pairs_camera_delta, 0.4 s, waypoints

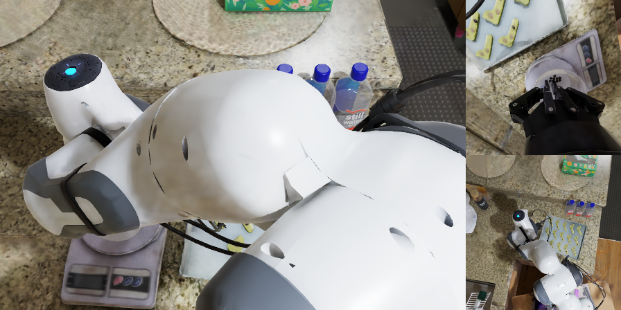R -185 95 879, 1 55 83, -54 70 -46, 13. Camera 812, 2 -60 -80

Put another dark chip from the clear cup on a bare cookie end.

position x=+2 y=+2 z=+0 rotation rx=+0.0 ry=-0.1 rz=-0.1 grip=-13
